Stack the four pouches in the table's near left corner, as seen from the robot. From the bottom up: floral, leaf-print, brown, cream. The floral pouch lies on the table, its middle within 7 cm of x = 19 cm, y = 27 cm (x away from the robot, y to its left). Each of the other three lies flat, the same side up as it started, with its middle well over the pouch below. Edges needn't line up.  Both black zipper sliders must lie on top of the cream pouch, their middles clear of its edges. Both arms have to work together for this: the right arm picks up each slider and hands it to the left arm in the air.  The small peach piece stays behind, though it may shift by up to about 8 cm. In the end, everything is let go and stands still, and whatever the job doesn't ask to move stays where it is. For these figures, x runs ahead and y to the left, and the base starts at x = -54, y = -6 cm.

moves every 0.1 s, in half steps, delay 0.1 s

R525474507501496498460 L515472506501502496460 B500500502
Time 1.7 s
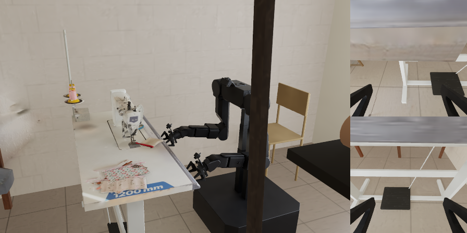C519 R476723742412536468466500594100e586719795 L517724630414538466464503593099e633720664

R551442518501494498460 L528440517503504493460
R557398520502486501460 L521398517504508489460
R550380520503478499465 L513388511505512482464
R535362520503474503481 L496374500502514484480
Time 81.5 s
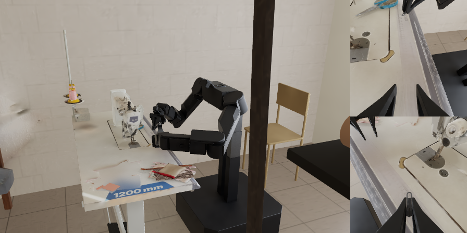C519 R467683702476557421404496527008e499695805 L477685659484557580598500520028e550648591

R512514430503476493494e456492448
R513516428503474493494e456488448
R513514432502476494494
R514514430502476494494
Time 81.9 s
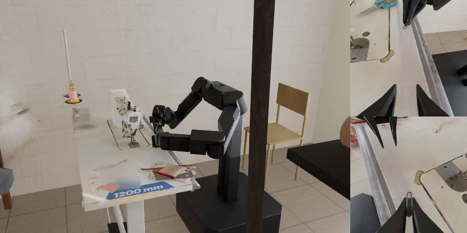C519 R470683690489557419401497511008e492693796 L477685659484557580598500520028e550648591

R516516431503474493494
R511512433503478493494
R501514458502488494494
R505516465502490494494
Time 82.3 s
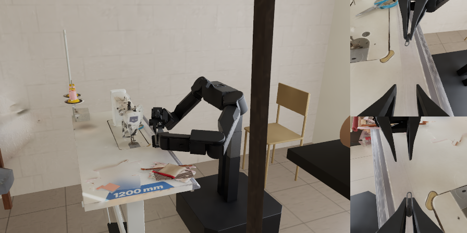C519 R473683679502557418400497495008e486691786 L477685659484557580598500520028e550648591

R507516466502490494494
R508510462502488494494
R507508466502490494494
R501512475502492494494
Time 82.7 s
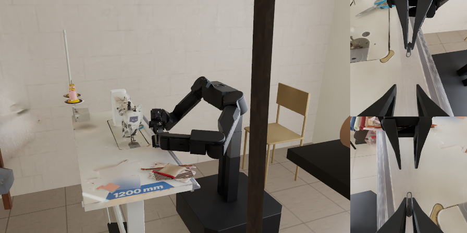C519 R475683674508558419401497488008e484690781 L477685659484557580598500520028e550648591

R502512477502494494494
R502512477502494494494
R504510478502494494494
R504510478502494494494
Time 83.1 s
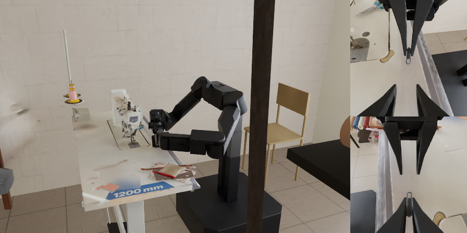C519 R476683670513558420402498483008e482689778 L477685659484557580598500520028e550648591

R505510483502494494494
R501510487
R499510491
R500510494
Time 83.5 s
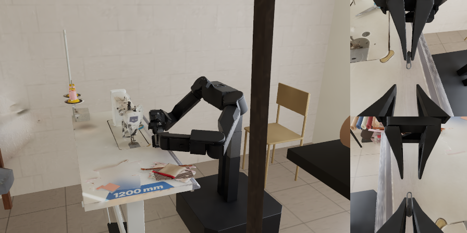C519 R476683669515558420402498481008e481688776 L477685659484557580598500520028e550648591

R503510493
R500510494
R502508494
R501506498
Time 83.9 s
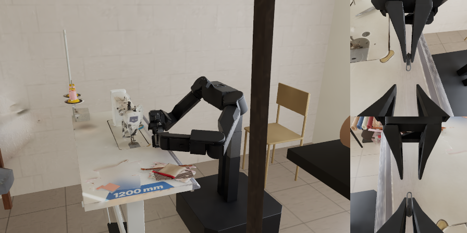C519 R476684668516558420402500480008e481689776 L477685659484557580598500520028e550648591

hold
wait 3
L499500513
L498500523
L500500528
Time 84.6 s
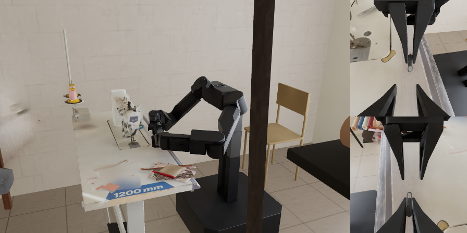C519 R476684668516558420402500480008e481689776 L476686659483558580598500521028e550648592

L505498526
L505500519
L504500519
L504500523
